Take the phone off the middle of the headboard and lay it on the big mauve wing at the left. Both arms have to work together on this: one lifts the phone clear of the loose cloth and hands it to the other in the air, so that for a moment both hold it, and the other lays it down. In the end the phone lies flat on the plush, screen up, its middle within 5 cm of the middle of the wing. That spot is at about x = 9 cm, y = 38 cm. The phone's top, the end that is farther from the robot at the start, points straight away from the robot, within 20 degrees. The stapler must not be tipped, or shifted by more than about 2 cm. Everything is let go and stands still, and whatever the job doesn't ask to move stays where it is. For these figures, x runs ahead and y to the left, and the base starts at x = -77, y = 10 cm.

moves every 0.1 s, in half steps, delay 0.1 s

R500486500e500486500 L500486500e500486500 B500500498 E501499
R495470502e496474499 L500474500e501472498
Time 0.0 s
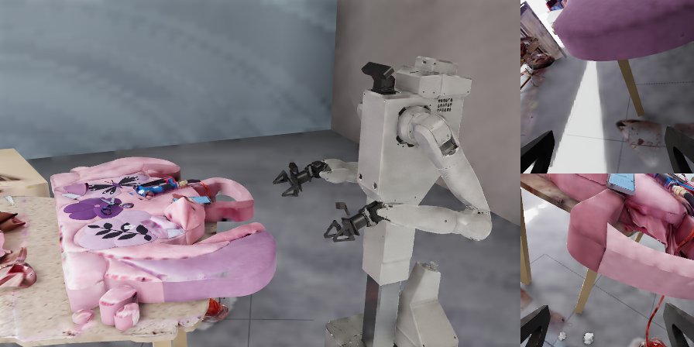C519 R519707779411533469459471586089e662714844 L563710662412536468479533592089e715713699 E500538

R495458502e496462499 L500462500e501460498
R497452501e499458497 L500456500e501456498
R497452501e499456497 L500456500e501454498
R498452499e498456499 L500456500e501454498
R496452501e496456499 L500456500e500454500
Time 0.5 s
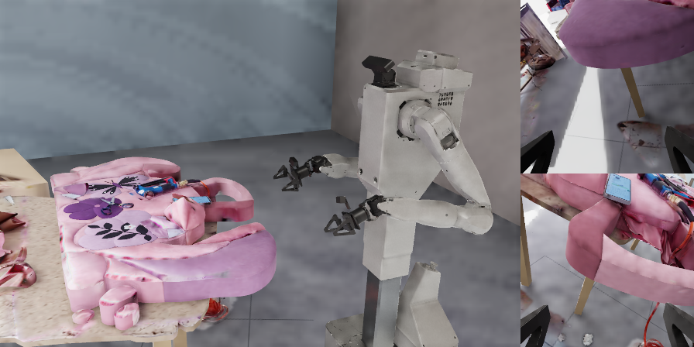C519 R519700779411533469459471586089e662708844 L563703662413536468479533592089e715706699 E500538

R496452501e496456499 L500454500e500454500
R497452501e496456499 L500454500e501454498
R497452501e498456499 L500454500e501454498
R495452502e497456497 L500456500e500454500
R496452501e496456499 L500456500e500454500
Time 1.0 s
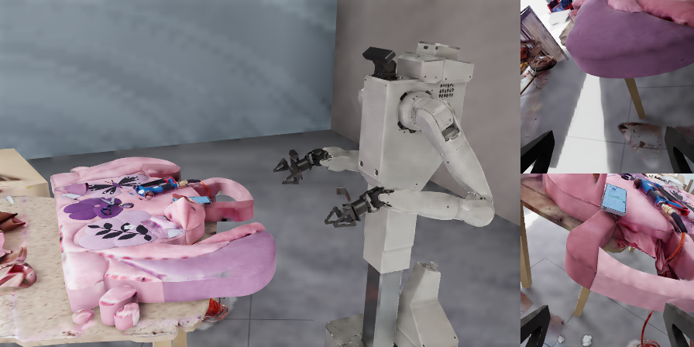C519 R519691779411533469459471586089e662699844 L563694662413536468479533592089e715697699 E500538

R497452501e498456499 L500456500e501454498
R497452501e498456499 L500456500e501454498
R497452501e499456497 L502456501e500454500
R496450501e496456499 L501454503e500454500
R496452501e496456499 L500454500e500454500
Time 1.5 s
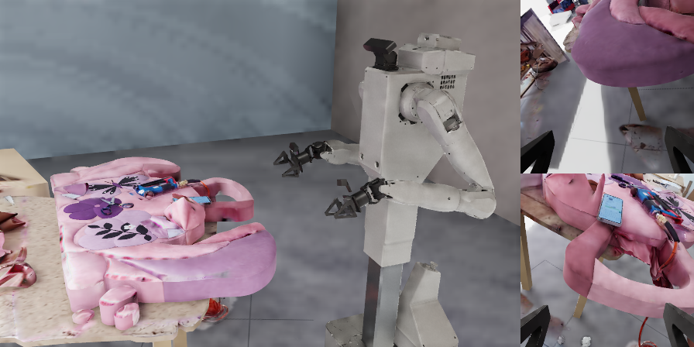C519 R519682779411533469459471586089e662690844 L563685662413536468479533592089e715689699 E500538

R497452501e498456499 L500456500e501454498
R497454501e499460497 L500458500e501458498
R497468501e499474497 L500472500e501472498
R496482501e496486499 L500486500e500484500
R496492501e496494499 L500496500e500494500
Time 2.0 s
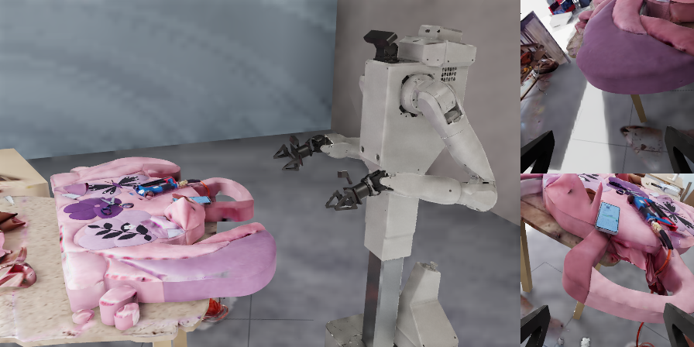C519 R519675779411533469459471586089e662683843 L563678662413536468479533592089e715681699 E500538

R496494501e498498499 Le500496500
R497494501e498498499 Le501496498
R497494501
R497496501
R497496501
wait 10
B505500500
B510500500
B515500500
B518500500
B520500500
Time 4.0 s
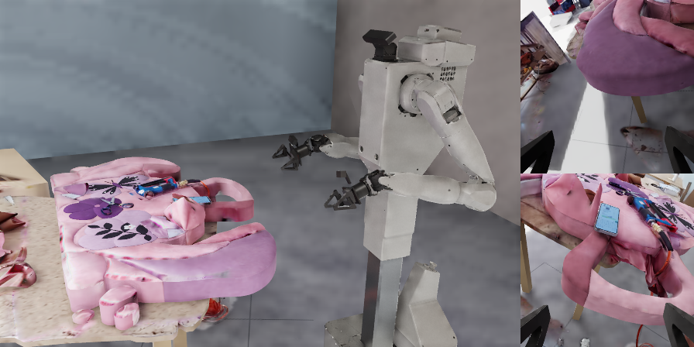C519 R517674779411533469459471586089e660683843 L561678661413536468479533592089e713681698 E500538

B520500500
B520500500
B520500500
B520500500
B520500500
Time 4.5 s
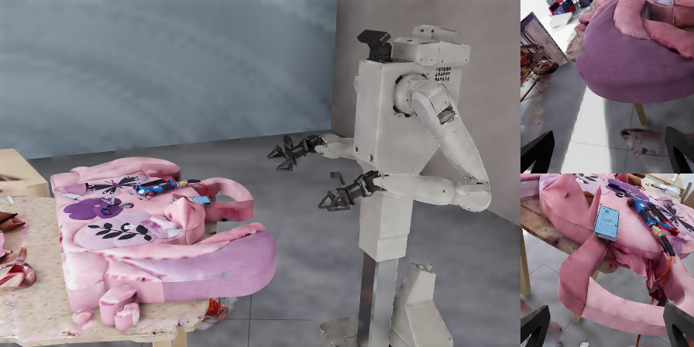C519 R512674777411533469459471586089e655683841 L555678659413536468479533592089e707681696 E500538

B520500500
B520500500
B520500500
B520500500
B521500500
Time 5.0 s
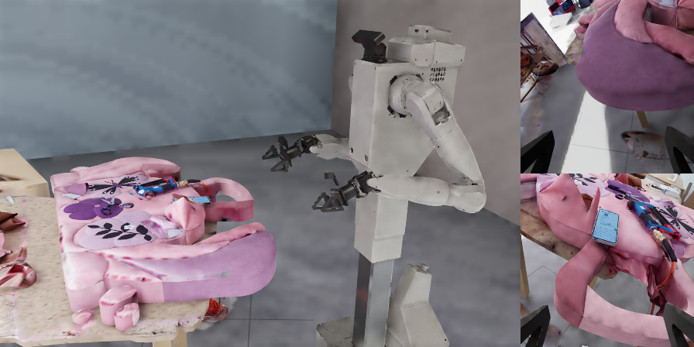C519 R506674775411533469459471586089e649683839 L550678657413536468479533592089e702681694 E500538

B521500500
B521500500
B520500500
B520500500
B520500500
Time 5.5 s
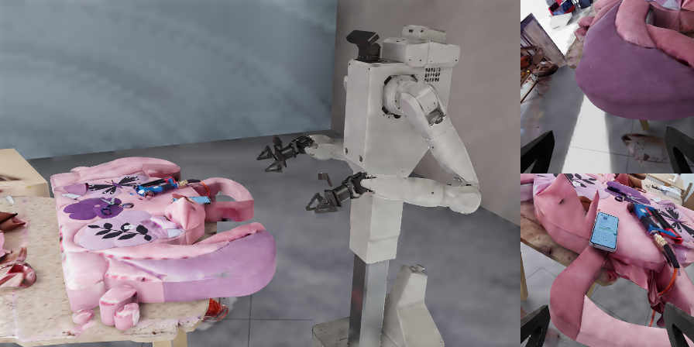C519 R500674773411533469459471586089e643683837 L543678655413536468479533592089e696681692 E500538

B520500500
B520500500
B515500500
B510500500
B506500500
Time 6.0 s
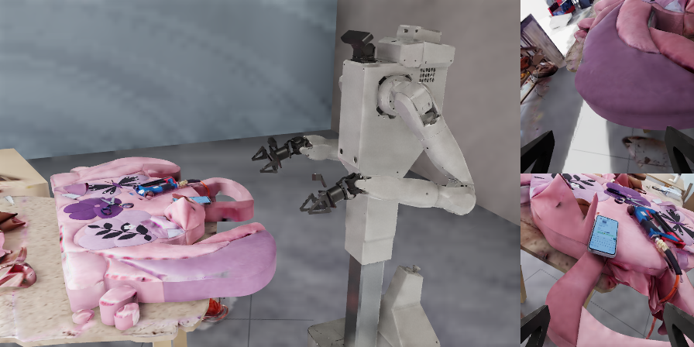C519 R494674771411533469459471586089e637683835 L537678653413536468479533592089e690681690 E500538

hold
hold
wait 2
R491498497499500497500 L491490497503502499500
R481500493497502497500 L480484495505504498500
R458504487494504494500 L458468487511506498500
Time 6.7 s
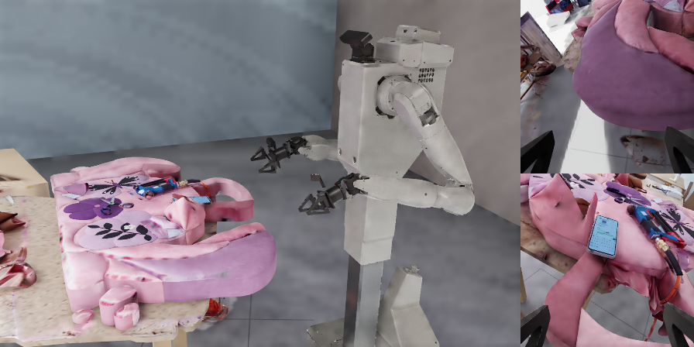C519 R492675770411533469459471587089e635683833 L536678653413538469481531593089e687682689 E500538

R442512484491504490500 L441456479514508496500
R450508485493504491500 L449458482511506498500
R449514482492504493500 L450456485509506499500
R443524480491504490500 L448464490515506495500
R436536478488506487500 L437460486517508495500
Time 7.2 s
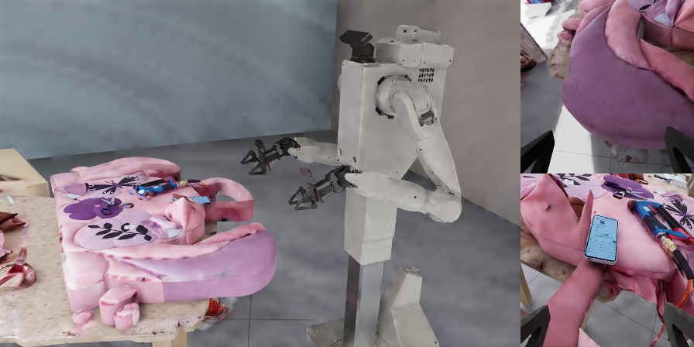C519 R480679767412538470460478589089e624688826 L525671650413545479487520597089e672687681 E500538

R457514485492504493500 L456462487508504501500
R469508487493502495500 L470470489504502499500
R470516489494502494500 L473486497508504494500
R462530489494504492500 L463478498510504497500
R457526485493504491500 L458468487508506496500e478432321
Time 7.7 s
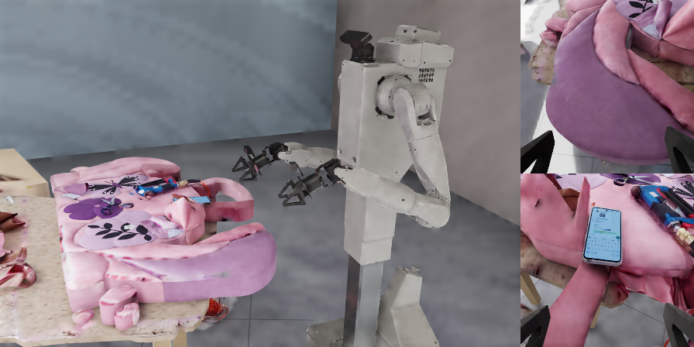C519 R470685764414543471462486591089e615691817 L515665650413548488492510599089e658687671 E500538

R450528480491504490500 L446464483511506493500e456424317
R444536478489506490500 L434458488515506493500e435420329
R454530480491504490500 L440460490513506494500e436430363
R457528478492502493500 L435452486513504494500e425434382
R455524482494502494500 L438452485510502495500e425444412
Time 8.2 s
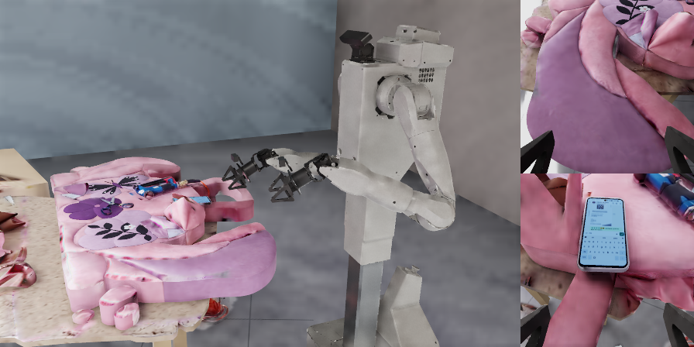C519 R459694760417548471464495593089e605693808 L505661651415552498497499600089e651677644 E500538

R457526485494504494500 L445456489510502497500e432456440
R469512485495502496500 L459466496507502498500
R477508486 L470474494504500499500
R482506490 L477486500505500498500e474474472
R484508490 L476490507507502498500e477466464
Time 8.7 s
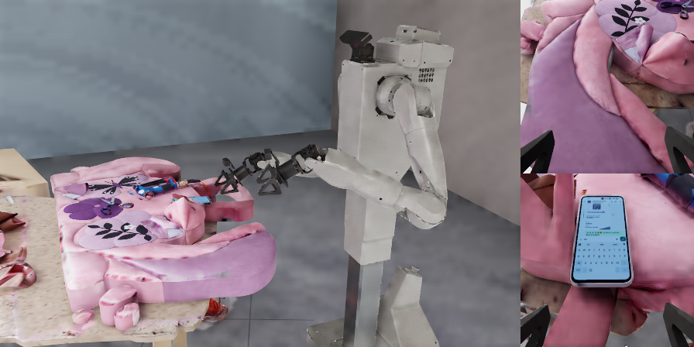C519 R451699758418550471466499594089e598693804 L495654650416554503498491600089e638670632 E500538

R486504491 L482482498
R486502491 L483476483499496502500
R490502492 L486488497e488466468
R492502493 L487492506505500498500e491458459
R492502493 L489490496
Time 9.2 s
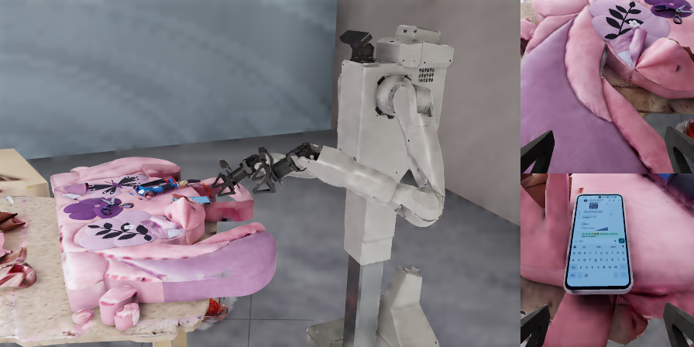C519 R448701758418550471466499594089e595692803 L491653653417555507499486599089e634665627 E500538

R491502490 L485476478497496501500
R494500492 L492488493e495474479
R498498493e496496505 L497496503e500478481
R500498494 L501500496
R502498494 L498490489
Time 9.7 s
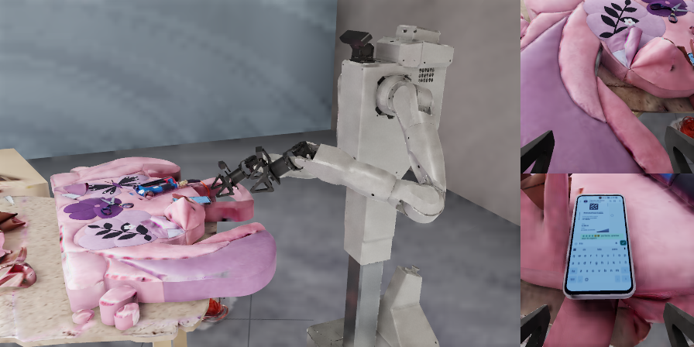C519 R447702756418550471466500594089e594692802 L489652653418556508499485599089e632660622 E500538

L499494496
L499496496
L499498497
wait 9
R491504495
R482508492499500504500
R470514488 Le506460466
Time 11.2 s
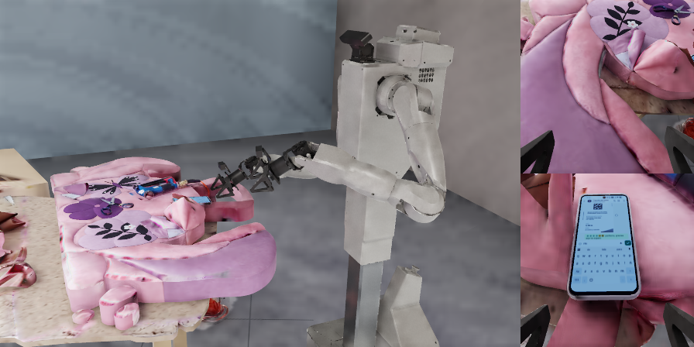C519 R446702756418549470466500594089e593692802 L489651652417556507499486599089e632659621 E500538

R465516486501498504500 Le507446456
R462516482 L503490492
R462516482 L498484489
R466512488 L499502508e502460471
R472508488 L504512514e504450463
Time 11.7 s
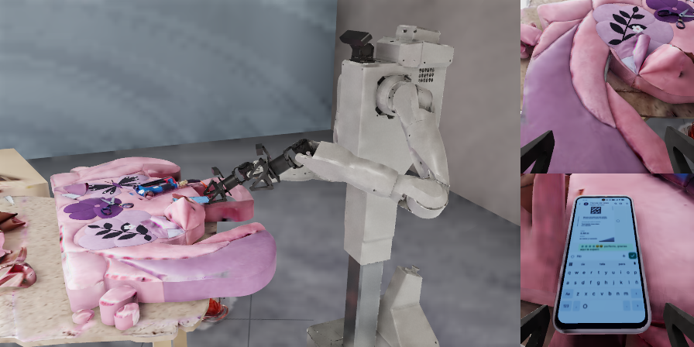C519 R438708753417547470465500594089e587691800 L489650651417555506498487599089e632653616 E500538

R482504492 L505496493
R487502493 L495476477
R495498496500500500478
R499498496500500500478 L504516512e503476484
R501498498500500500489 L502506505e503476484
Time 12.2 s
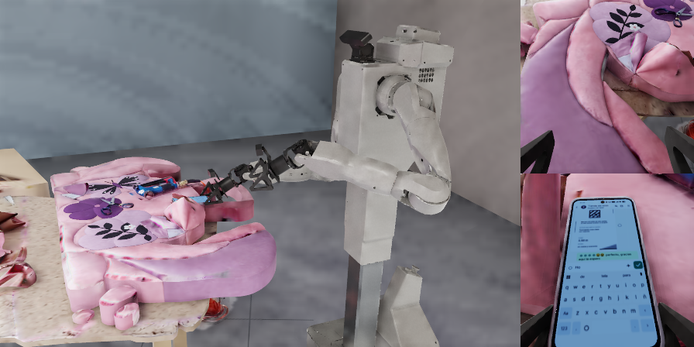C519 R434709751417547469465500594079e583691799 L489649651417555506498487599089e633648612 E500538

R500498500500500500490 L501492492
R501498498500500500490 L497486490
R501498498500502500490
R500488500 L495504509505502498500
R499478502 L487496506507502498500
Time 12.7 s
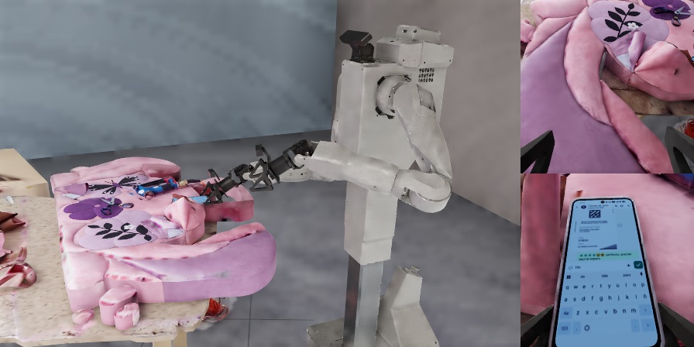C519 R434709751417547470465500594077e583691799 L489650652417556507499486599089e632646611 E500538

R499456504 L467482510511500498500
R497434503 L452472521516502497500e442490503
R492410504498498506490 L440466532518500496500e425490508
R492400504499498508490 L434462530517498495500
R492406504501498509490 L435456522515494499500
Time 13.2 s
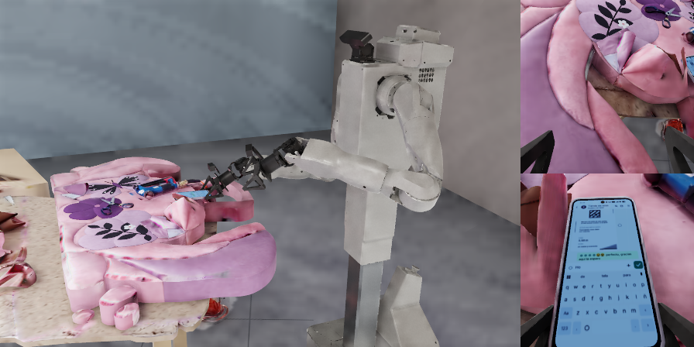C519 R435700752418549470465499594077e582690799 L480648655420559513498475597089e622646613 E500538

R495408502505496515490 L441468543518494498500
R499408497508494520490 L443478548519492494500e427492521
R501410498510494520490 L444482552519494494500e429482515
R507414487514492526490 L443472548516488497500
R508416482519488532490 L442466539516480497500
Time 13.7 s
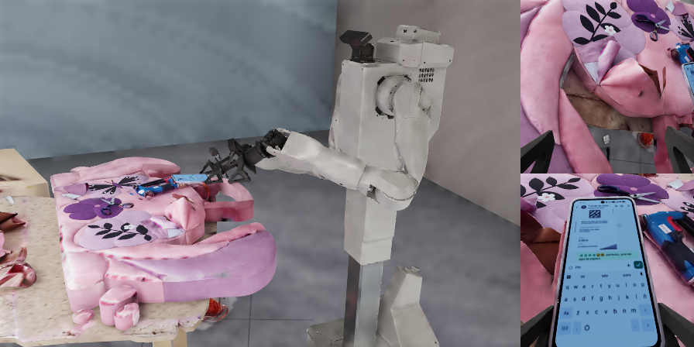C519 R435683752415543470463491592077e580690803 L469645665423561518491462592089e607647618 E500538

R514424471519488532490 L455482556517482495500
R516436472517490529490 L465496564515486495500e445492530
R519448464514492526490 L474500550510484495500e457482515
R521454459512492525490 L477490530506480496500
R527460448512492521490 L479484518504480499500
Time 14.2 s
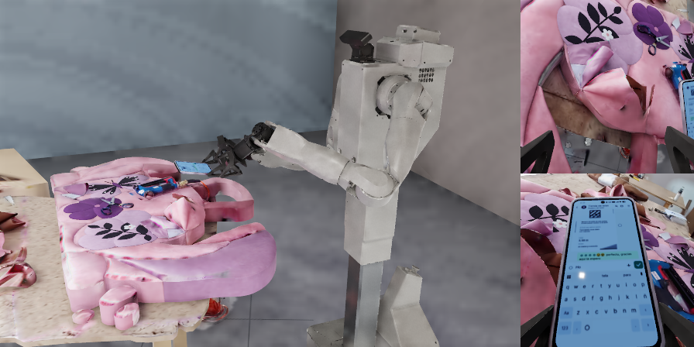C519 R439669743409526467459466585077e579689812 L458643675423563510472453584089e592646626 E500538

R532464439511492518490 L484494528503484497500
R523466451505496515490 L490494518501488496500e472400454
R522468448502496513490 L488482498500490500500e479418463
R523470445500498511490 L486476491499492504500e483440475
R530472432500498511490 L488482498
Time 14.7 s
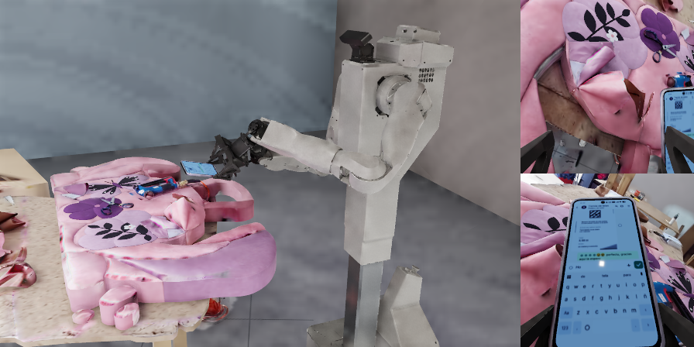C519 R446666731408519464460455580077e579689811 L455644681424565503463452580089e585635622 E500538

R524476449500498506490 L494496504
R520480454 L496510505
R520480454 L492510504e493480495
R529480436 L490508505e491476495
R525484447 L492498499
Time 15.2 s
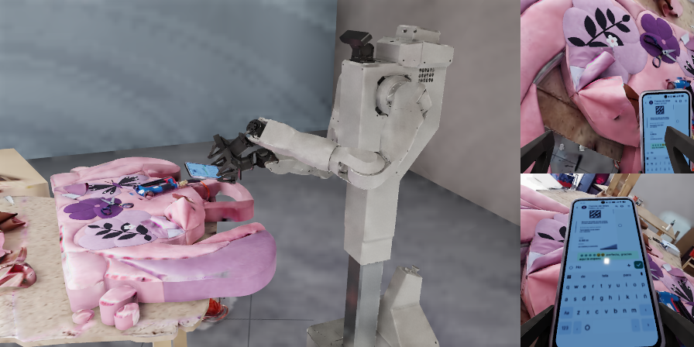C519 R452665718408516465461452579078e580690805 L454645681424565503462453580089e584631620 E500538

R522488450 L489488496
R517488457 L490498499
R522490450 L492504499
R521486452 L495502502e495480496
R518486462 L496502505e494478494
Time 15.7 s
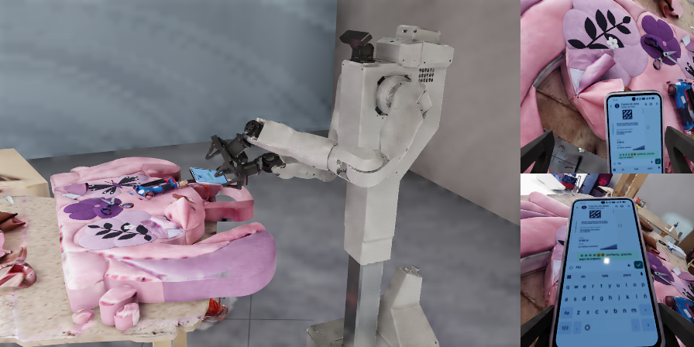C519 R459666705408517463460452578078e583690797 L452646680423564502462452579089e582629620 E500538

R509486475 L496496499
R505486479 L494488494
R508486477 L495496496
R507484479
R505484487
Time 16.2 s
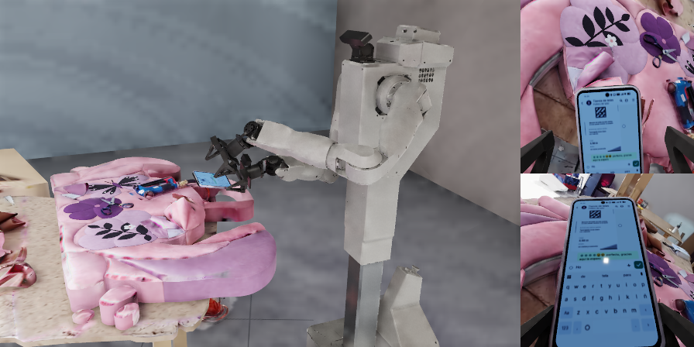C519 R461666699409517463460453578078e584691793 L451646681424565503462452579089e581627620 E500538

R505484487e507498481 L498498499e498484495
R505486487 Le498482495
R506488483 L496496499
R504490489 L496494494
R501486496
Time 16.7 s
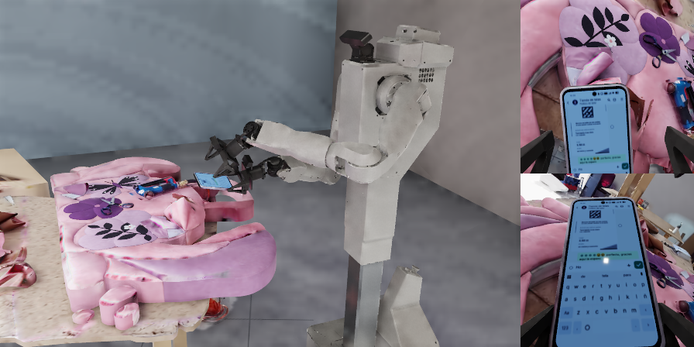C519 R463667696408517463460453579078e585690790 L450646681423564503463452579089e581626620 E500538

R501484498
R501484498
R501484498
R501484498
R501486496
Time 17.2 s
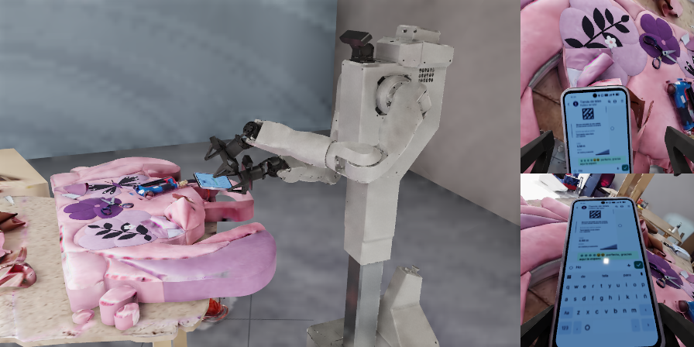C519 R463666696408517464460453579078e585690789 L450646681423564503463452579089e581625619 E500538

R501488498
R501492498
R500494500
R498494499
R498496499
R500496500
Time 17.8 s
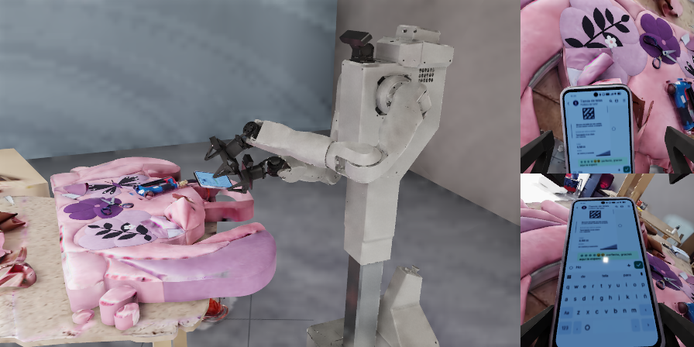C519 R463665696408516464461453579078e585690789 L450646681423564503463452579089e581625619 E500538

hold
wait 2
L497506497501498498500
L493514495
L487526494501496496500
L484534497501494496500
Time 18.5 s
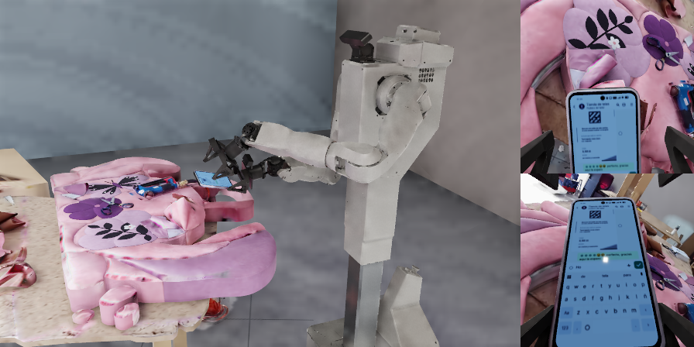C519 R463665696408515464461453579078e585690789 L449648679424565501461452579089e581626620 E500538

L478534503
L475532510
L476522509
L481516506
L487510508
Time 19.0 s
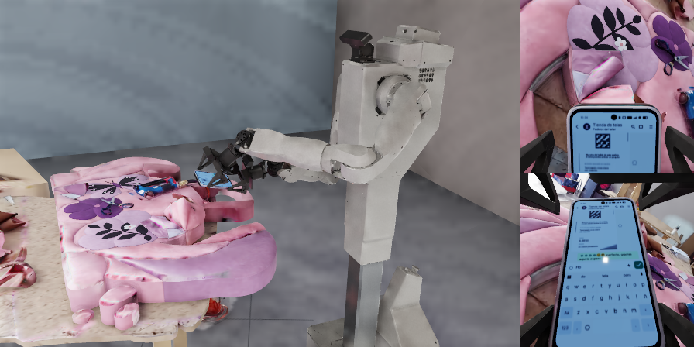C519 R463665696408515464461453579078e585690789 L444655678425566500458452577089e578628623 E500538

L491508507
L495504507500502500478
L500502506500502500478
L501502504498500499489
R497496501 L501502504498500499492
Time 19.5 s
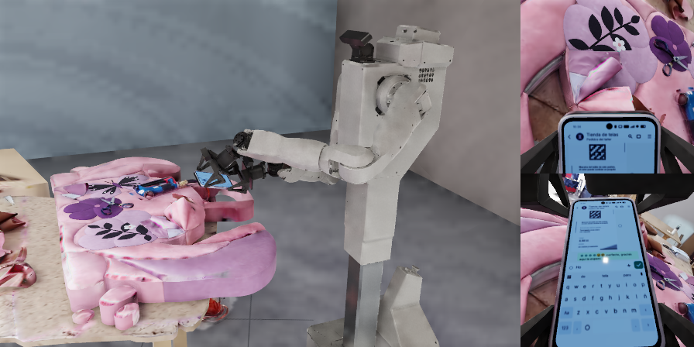C519 R463665696408515464461453579078e585690789 L442656679424565501459451577077e577628624 E500538

R497496501 L502502505498500499492
L502502505498502499492
hold
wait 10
R500498500500500500514
R500496500500500500513
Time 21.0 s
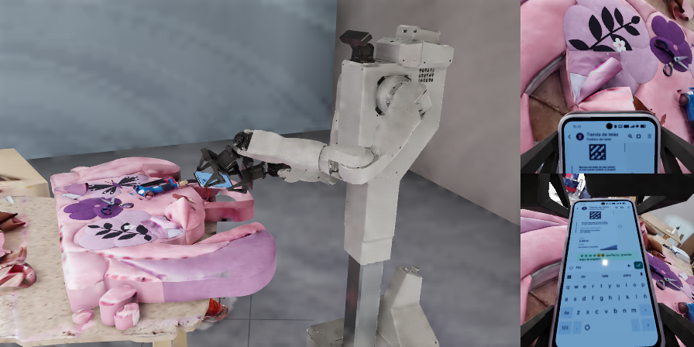C519 R463665695408516463460453579078e585690789 L442656679424565500459452578077e577628624 E500538

R499498502500500500510
R501504504 L495484496
R499504504 L493480495
R499504504 L495482496
R501506503 L494484498
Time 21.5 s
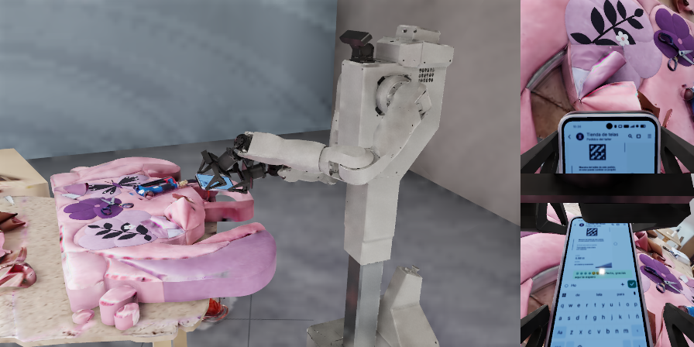C519 R463664695408514463461453579089e585690789 L443659679426567501459453578077e577629624 E500538

R513504506 L492486493
R524500510 L489490488
R545494524 L495500465
R556496539 L500510441499500497490
R546502533 L503510448
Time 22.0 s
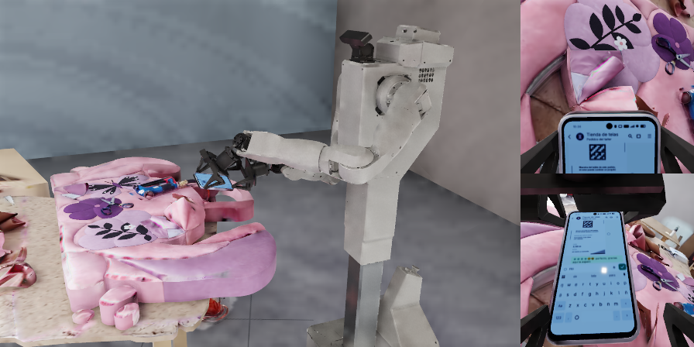C519 R468661698408514463461454580089e588691791 L442658677425566501459453578077e577628624 E500538

R530506529 L509518438496500492490
R524504529 L513522439494506487490
R524498534 L515524433493508485490e517500487
R517500525e526500516 L509512450495504490490e513504494
R512508521e526500509 L510520448494504487490
